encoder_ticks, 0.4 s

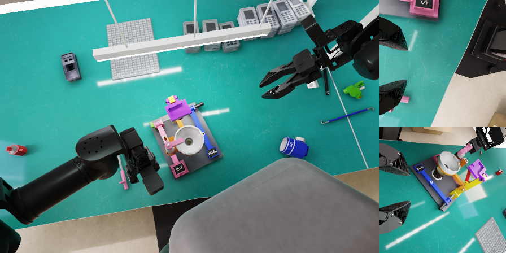R joints -59 -71 61 -98 -49 37 70, 414 -245 222, -8 73 -68, 89 -25 -37, 46. L joints -53 58 -85 -117 -24 -7 -87, 240 202 46, -28 10 -95, -31 93 19, 53. Camera 168 51 861, 27 -6 -96, -21 -98 0
1378,1237,2741,933,1490,2473,2841,46,1449,2705,1082,716,1778,1967,1058,53

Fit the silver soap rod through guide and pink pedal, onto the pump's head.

1378,1237,2741,933,1490,2473,2841,46,1306,2627,941,772,1667,1908,928,53
